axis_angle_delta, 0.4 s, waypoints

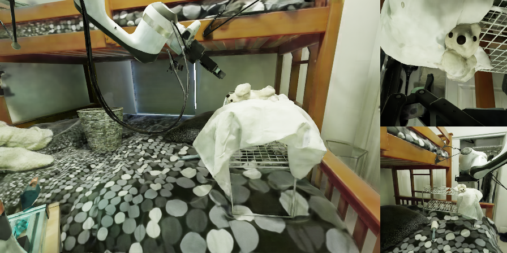R 713 41 483, 59 -46 -66, 58 81 -5, 84. Camera 226 -500 514, 50 81 -29, 84 -54 -4

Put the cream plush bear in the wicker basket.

position: 3.6 -2.4 -8.0; rotation: -0.63 -0.75 -0.19 5.2
